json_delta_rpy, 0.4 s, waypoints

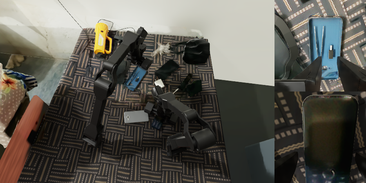R 173 -134 22, 2 -3 -100, -36 -93 3, 70. L 444 34 161, 20 -9 -97, -45 -89 -2, 19. Camera -164 -16 897, 50 3 -87, 10 -99 2

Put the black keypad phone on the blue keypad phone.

{"right": {"position": {"x": 75.9, "y": -48.6, "z": 45.8}, "rotation": {"roll": -2.6, "pitch": -3.6, "yaw": -3.6}, "grip": 0.82}, "left": {"position": {"x": -0.1, "y": 0.0, "z": -0.1}, "grip": 0.23}}
